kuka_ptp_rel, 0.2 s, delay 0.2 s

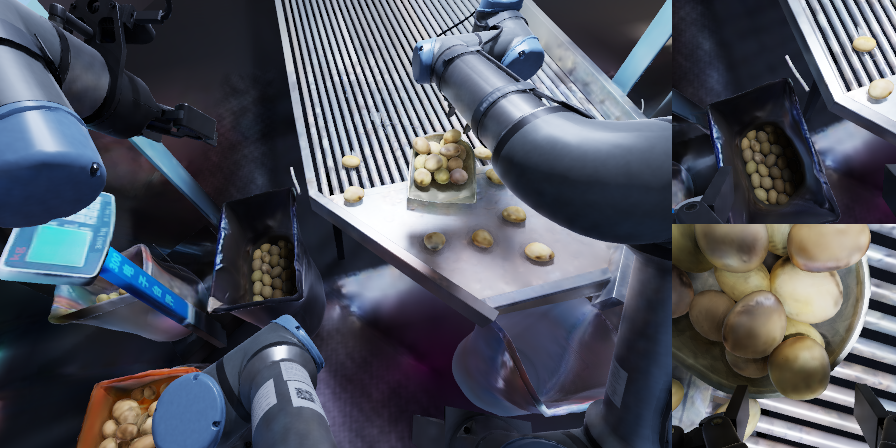R joints -75 -131 -65 -74 90 -113, 769 -182 120, 0 0 -100, 79 61 0, 65. L joints -45 -53 -111 -85 70 41, 370 306 418, 46 -2 -89, -1 -100 2, 87. Camera 67 -1 755, 47 14 -87, 16 -98 -7

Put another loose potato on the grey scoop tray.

R: GRIP(64.7)
